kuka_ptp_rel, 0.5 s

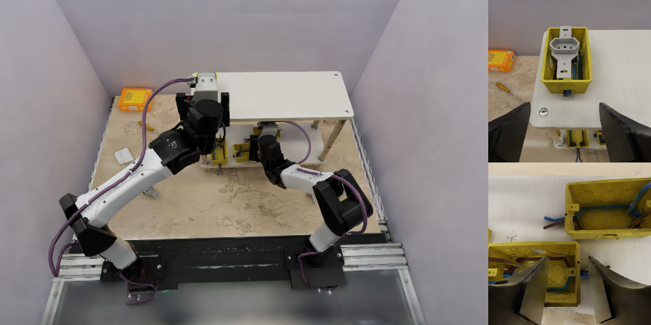R joints 28 91 43 21 17 15, 402 -142 112, 89 13 -44, 9 -99 -10, 45. L joints -54 93 101 -26 -54 -14, 360 31 399, 98 1 -19, 1 -100 -1, 78. Camera -166 -26 983, 50 -6 -87, -7 -100 3

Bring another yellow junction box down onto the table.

R: PTP_REL {A1 -0.03, A2 0.05, A3 0.04, A4 0.00, A5 -0.02, A6 0.00}
R: GRIP(0.0)
L: GRIP(77.9)
